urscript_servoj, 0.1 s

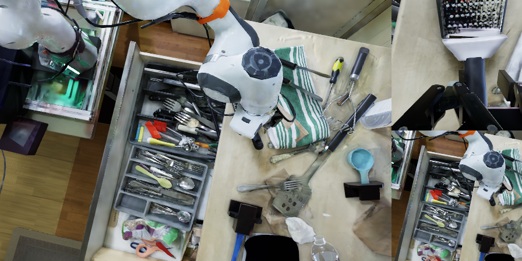R joints 9 29 -25 -106 4 151 53, 692 -197 27, 25 -23 -94, 91 39 15, 45. Camera 517 -305 750, -2 11 -99, 98 18 0
servoj([0.1535, 0.5011, -0.4308, -1.8561, 0.0663, 2.6301, 0.9330])
rq_move(123)

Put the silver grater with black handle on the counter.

servoj([0.1578, 0.4864, -0.4340, -1.8663, 0.0627, 2.6233, 0.9340])
rq_move(122)
